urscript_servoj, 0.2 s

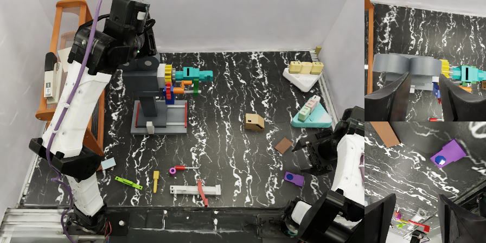R joints -29 65 51 -67 -11 41, 177 -344 114, 23 8 -97, -91 -34 -25, 59. L joints -33 104 143 -74 -29 -26, 380 134 406, 86 2 -51, 9 -99 11, 37. Camera -172 -4 921, 52 4 -85, 2 -100 -4
servoj([-0.5141, 1.1331, 0.8941, -1.1677, -0.1835, 0.7167]) # right
rq_move(84) # right
servoj([-0.5747, 1.8225, 2.4987, -1.2944, -0.5085, -0.4618]) # left
rq_move(148) # left

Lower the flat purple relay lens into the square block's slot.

servoj([-0.6371, 1.1863, 0.8550, -1.2246, -0.2327, 0.8289]) # right
rq_move(82) # right
